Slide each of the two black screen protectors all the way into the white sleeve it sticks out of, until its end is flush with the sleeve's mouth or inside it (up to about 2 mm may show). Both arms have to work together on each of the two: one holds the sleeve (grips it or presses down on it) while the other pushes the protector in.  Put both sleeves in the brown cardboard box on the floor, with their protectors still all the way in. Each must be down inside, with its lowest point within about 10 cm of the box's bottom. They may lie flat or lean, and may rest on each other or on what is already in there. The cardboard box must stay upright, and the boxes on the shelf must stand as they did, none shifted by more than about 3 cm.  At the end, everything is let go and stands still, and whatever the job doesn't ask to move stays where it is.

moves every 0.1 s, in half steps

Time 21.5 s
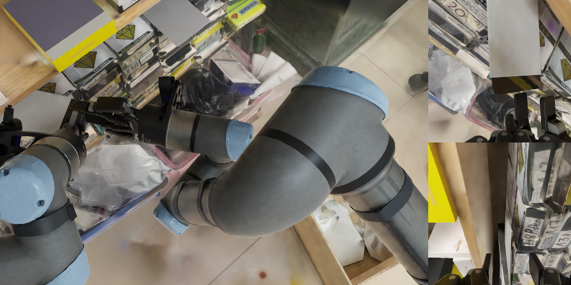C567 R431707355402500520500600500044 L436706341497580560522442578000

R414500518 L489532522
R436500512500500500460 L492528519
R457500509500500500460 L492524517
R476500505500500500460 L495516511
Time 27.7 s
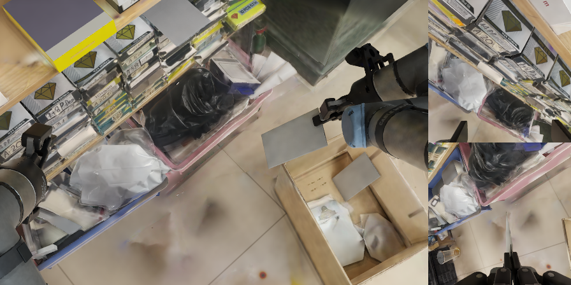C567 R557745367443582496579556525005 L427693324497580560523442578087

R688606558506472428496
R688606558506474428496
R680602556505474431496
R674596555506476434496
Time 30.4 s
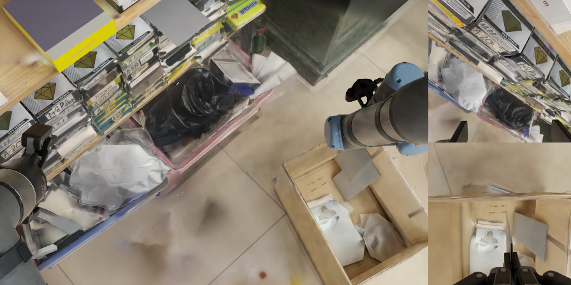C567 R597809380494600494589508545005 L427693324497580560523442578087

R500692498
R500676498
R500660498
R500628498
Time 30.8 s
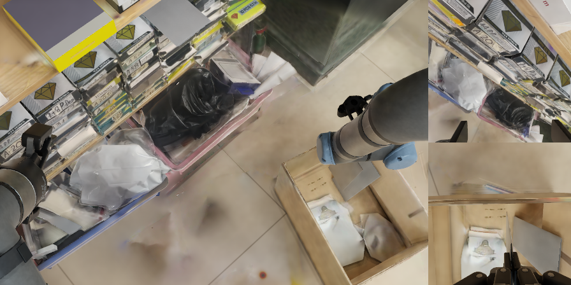C567 R597831380494600494589508545005 L427693324497580560523442578087

R500602500
R500580500
R500566500
R500546500
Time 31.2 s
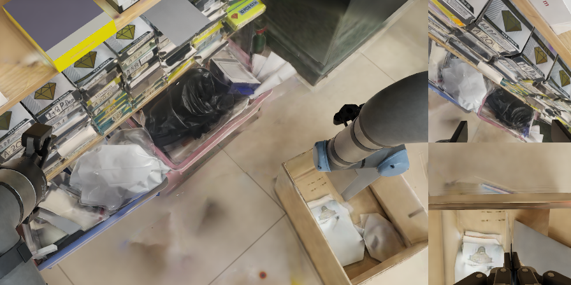C567 R597842380494600494589508545005 L427693324497580560523442578087

R500530500
R500518500
R500508500
hold
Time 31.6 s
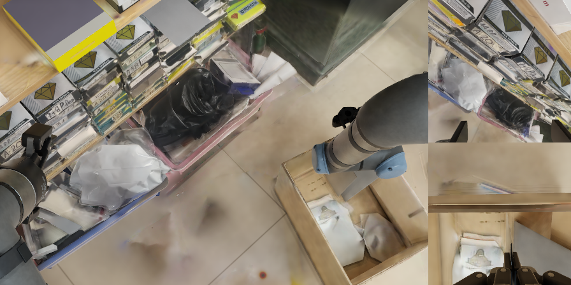C567 R597845380494600494589508545005 L427693324497580560523442578087

hold
hold
hold
hold
R500498500500500500518
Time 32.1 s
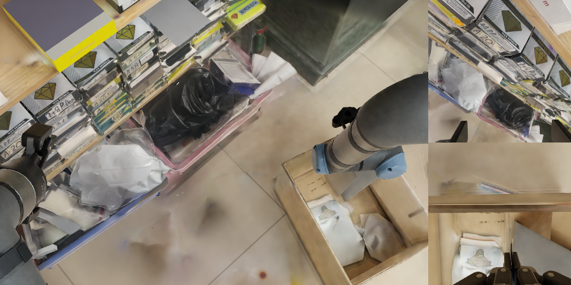C567 R597845380494600494589508545005 L427693324497580560523442578087

R500498500500500500517
R500498502500500500518
R500498502500500500518
R500498502500500500506
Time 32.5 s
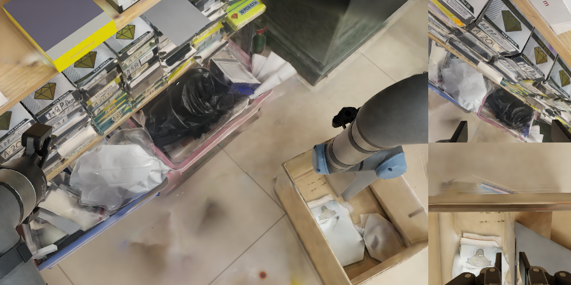C567 R597845380494600494589508545022 L427693324497580560523442578087

hold
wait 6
R500482500
R500462500
R500432500
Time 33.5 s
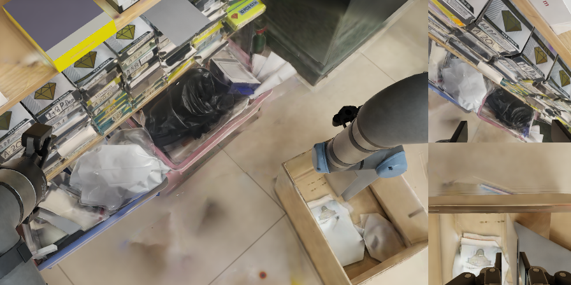C567 R597843380494600494589508545022 L427693324497580560523442578087

R500406498
R500368498
R501338496
R501314496500500500540
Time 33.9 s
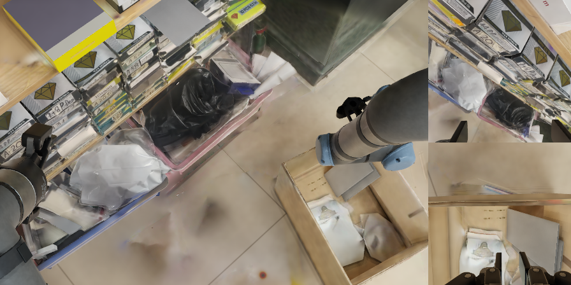C567 R597828380494600494589508545022 L427693324497580560523442578087

R501298496500500500540
R501296496500500500540
R501298496500500500540
R501330494500500500540
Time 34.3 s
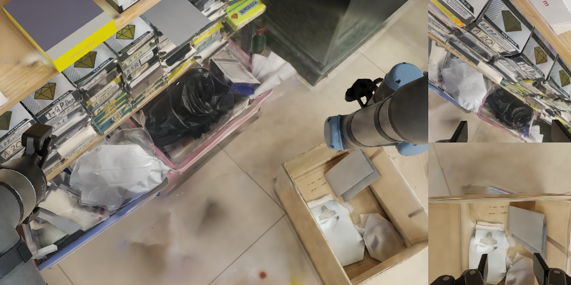C567 R597804381494600494589508545057 L427693324497580560523442578087

R501360494500500500535
R501406494500500500525
R501442496500500500525
R501468496500500500513
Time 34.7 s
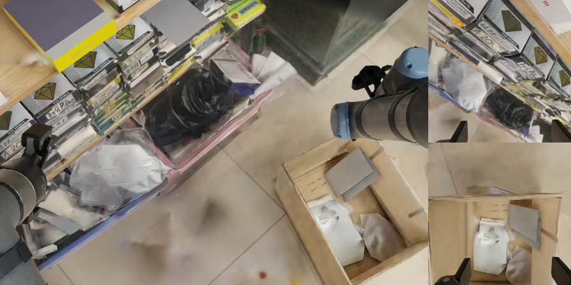C567 R597791380494600494589508545087 L427693324497580560523442578087

R501486496
R501494496
hold
R500504498
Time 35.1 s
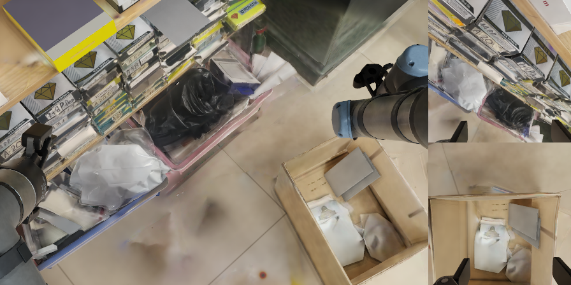C567 R597789380494600494589508545088 L427693324497580560523442578087

R500506500
R500506500
R500506502
R500506500
R500504500
hold
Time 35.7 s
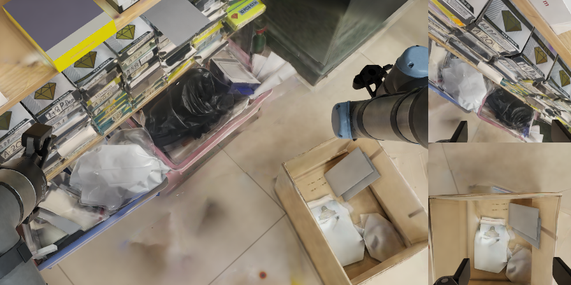C567 R597790380494600494589508545088 L427693324497580560523442578087

hold
hold
hold
hold
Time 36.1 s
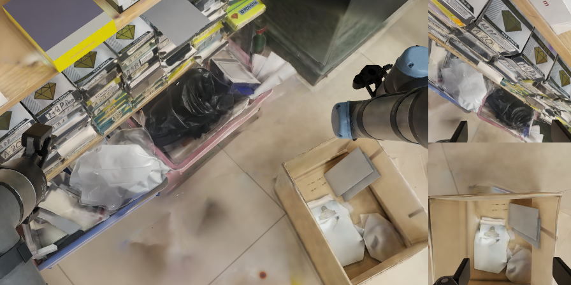C567 R597790380494600494589508545088 L427693324497580560523442578087

hold
hold
hold
hold
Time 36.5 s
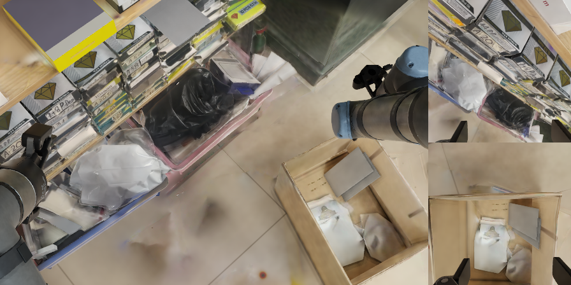C567 R597790380494600494589508545088 L427693324497580560523442578087

hold
hold
hold
hold
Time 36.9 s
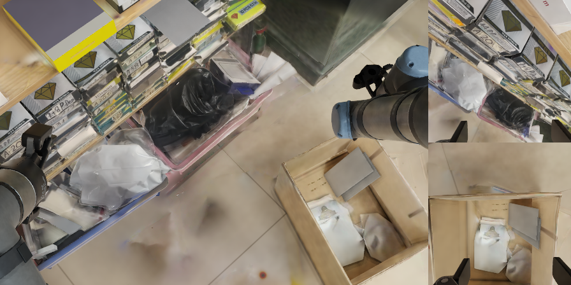C567 R597789380494600494589508545088 L427693324497580560523442578087

done
